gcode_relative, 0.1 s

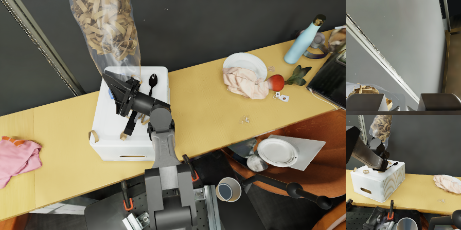R 514 122 395, 39 86 33, -87 22 44, 10. Camera 150 0 827, 45 -7 -89, -15 -99 0

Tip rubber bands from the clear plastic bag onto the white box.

G91 G1 X1.2 Y-2.6 Z2.9 A1.8 B0.9 C-1.6 S0.0
